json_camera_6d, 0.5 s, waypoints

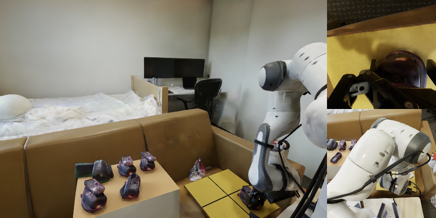R 464 491 805, -3 94 34, -95 8 -29, 73. Camera 776, 0 -96 -28
{"arm": {"position": [0.464, 0.491, 0.805], "rotation": [0.305, 0.334, -0.892, -0.952, 0.082, -0.294], "gripper": 0.073}}

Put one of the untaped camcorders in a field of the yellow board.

{"arm": {"position": [0.463, 0.491, 0.804], "rotation": [0.304, 0.335, -0.892, -0.952, 0.081, -0.294], "gripper": 0.085}}
